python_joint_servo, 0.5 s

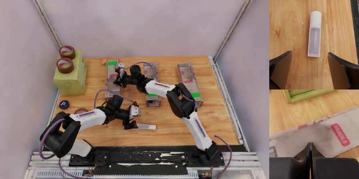R joints 42 139 104 17 -29 -10, 438 193 111, 30 92 -26, 95 -30 2, 0. L joints -34 79 31 1 45 39, 188 49 72, -1 -86 -52, -100 1 -1, 67. Camera -177 42 951, 55 2 -83, 1 -100 -2
right.servo_j([0.734, 2.426, 1.820, 0.298, -0.506, -0.175])
right.gripper.move(0.000)
left.servo_j([-0.601, 1.387, 0.537, 0.021, 0.784, 0.680])
left.gripper.move(0.067)

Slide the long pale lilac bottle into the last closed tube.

right.servo_j([0.734, 2.437, 1.809, 0.268, -0.505, -0.178])
left.servo_j([-0.598, 1.404, 0.559, -0.021, 0.835, 0.709])
left.gripper.move(0.068)
